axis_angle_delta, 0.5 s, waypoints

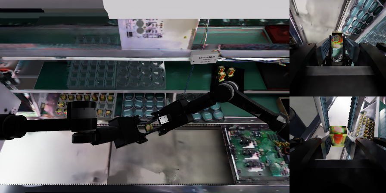R 372 -83 260, -2 65 -76, 90 34 27, 30. L 358 -64 288, 41 -45 -79, 90 35 27, 39. Camera 58 -63 1016, 53 0 -85, 0 -100 0

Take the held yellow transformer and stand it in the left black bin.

right position: 0.1 -1.7 1.7; rotation: 0.13 -0.95 0.30 0.1; gripper: 2.8
left position: -1.3 1.3 2.3; rotation: 0.10 0.30 -0.95 0.5; gripper: 4.3
